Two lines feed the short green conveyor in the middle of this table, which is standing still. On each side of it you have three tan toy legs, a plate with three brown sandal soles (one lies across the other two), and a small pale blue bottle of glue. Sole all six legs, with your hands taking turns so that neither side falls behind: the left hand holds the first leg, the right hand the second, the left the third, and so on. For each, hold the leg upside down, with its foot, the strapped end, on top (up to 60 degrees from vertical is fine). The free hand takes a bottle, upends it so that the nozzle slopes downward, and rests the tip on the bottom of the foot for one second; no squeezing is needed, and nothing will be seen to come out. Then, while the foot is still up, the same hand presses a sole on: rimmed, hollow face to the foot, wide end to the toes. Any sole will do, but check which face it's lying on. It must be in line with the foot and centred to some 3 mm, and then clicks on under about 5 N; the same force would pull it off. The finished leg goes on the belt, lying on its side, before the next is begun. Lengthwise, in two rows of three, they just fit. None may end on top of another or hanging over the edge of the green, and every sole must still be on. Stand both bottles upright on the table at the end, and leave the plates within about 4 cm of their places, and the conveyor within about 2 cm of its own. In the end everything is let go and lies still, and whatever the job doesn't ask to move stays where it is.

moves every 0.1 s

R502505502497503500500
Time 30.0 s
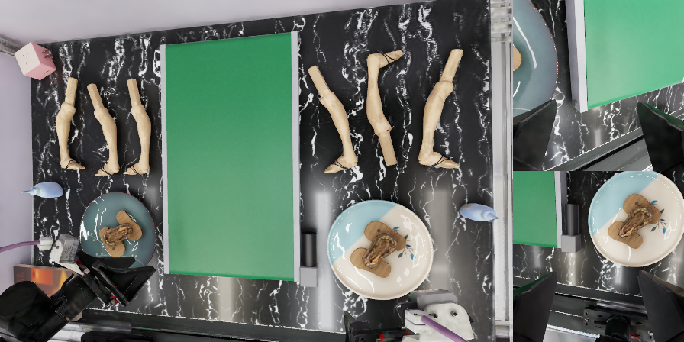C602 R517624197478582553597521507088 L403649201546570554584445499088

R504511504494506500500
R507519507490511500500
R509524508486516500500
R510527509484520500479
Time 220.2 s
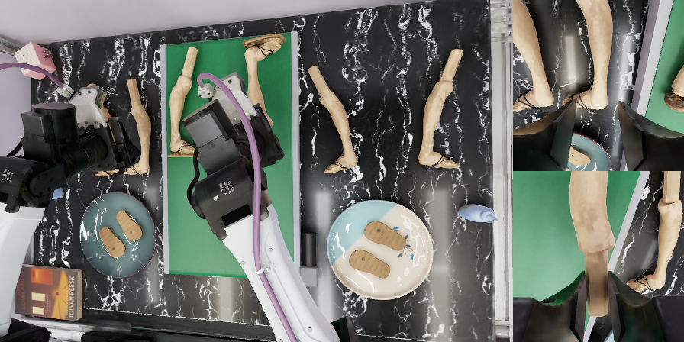C602 R473652264504588546593480531021 L391657261499594535600500504046

hold
R499502500
R499502500
R499502500
R499502500
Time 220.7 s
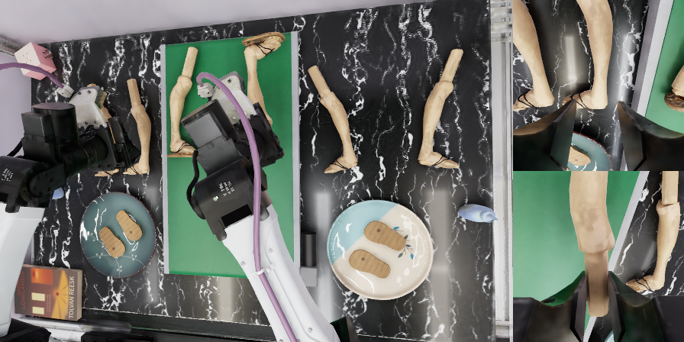C602 R473651264504588547593479531021 L391657261499594535600500504046

R499502500
R500502499
R500502499
R499502499
R500502499
R498511502
R497519504
R497519504
R498523503499499500490
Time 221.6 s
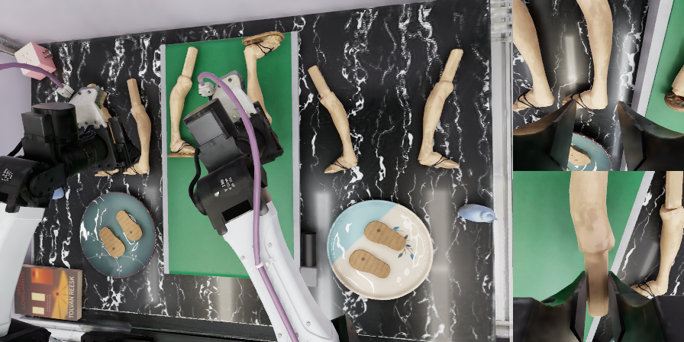C602 R472655265504588547593480531021 L391657261499594535600500504046

R499520503
R499517504
R498510505
R497507506
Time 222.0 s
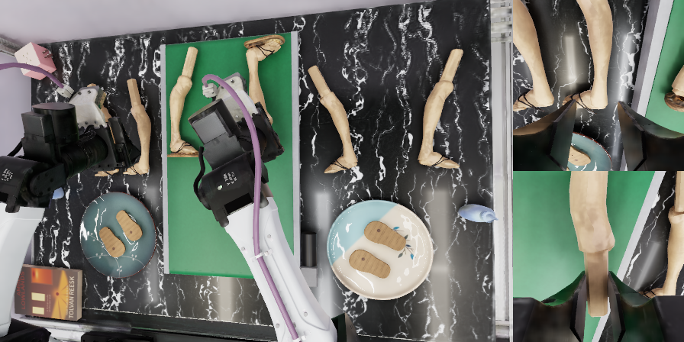C602 R472659266504588548593480531021 L391657261499594535600500504046

R499510503
R500514502
R501516501
R500514501
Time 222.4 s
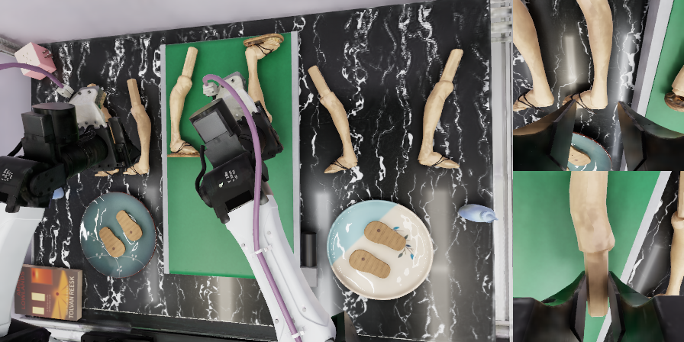C602 R471661267503588548593480530021 L391657261499594535600500504046

R500511500
R500508499
R500506498
R500506498
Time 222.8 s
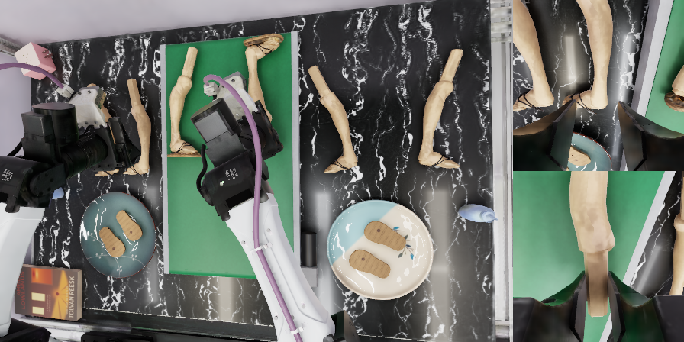C602 R471662268503587549593480530021 L391657261499594535600500504046

R501506497
R501505497
R501505497
R501504496
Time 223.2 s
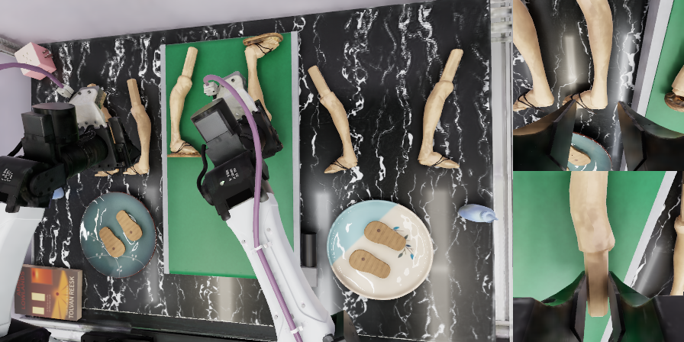C602 R471663268503587549593480530021 L391657261499594535600500504046

R501504496
R501504496
R501504496
R501504496
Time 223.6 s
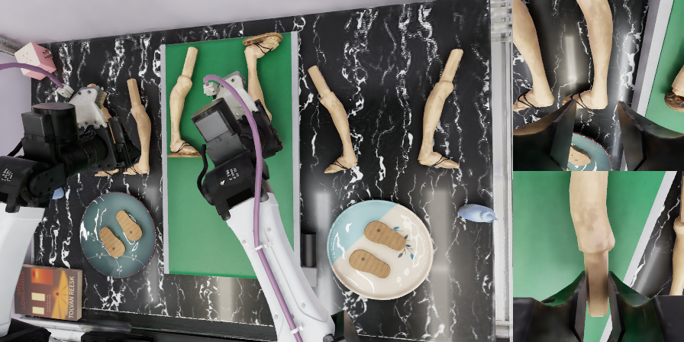C602 R471663268503587549593479531021 L391657261499594535600500504046

R501504496
R501503496
R501503496498500500524
R501503496498500500524
R501503496498500500523
hold
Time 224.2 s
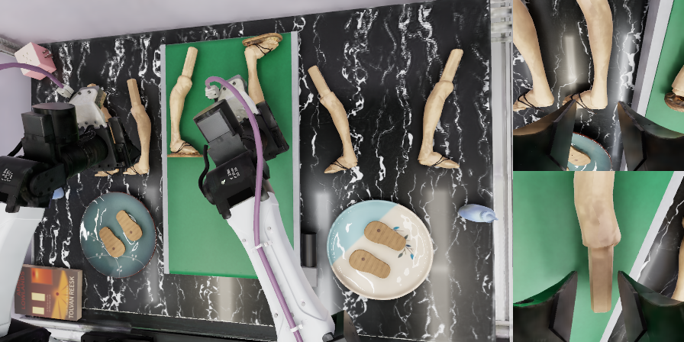C602 R471664266502589546593481533044 L391657261499594535600500504046

R501497503
R501496504
R501497504
R500484501
R500472498
R502451493502502501500
R504433489504502501500
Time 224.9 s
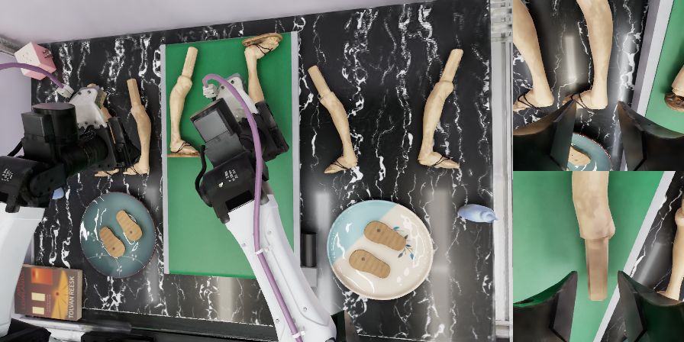C602 R471659266502589546593481533044 L391657261499594535600500504046

R516438483505505501500
R528448477506508501500
R539453474508511502500
R530455489512510503500
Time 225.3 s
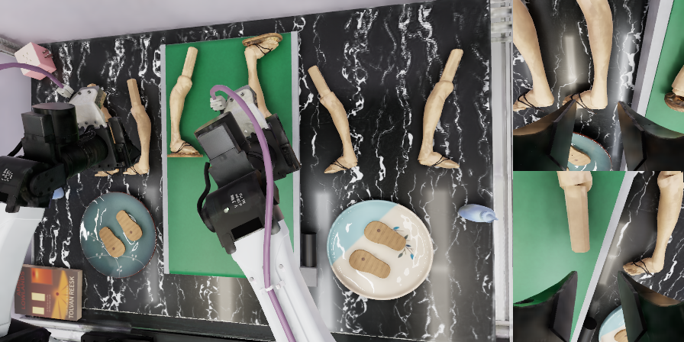C602 R479650256506590542593480530044 L391657261499594535600500504046

R529460500516510504532
R530471502517511504532
R538481494516511503523
R529479497515510504500
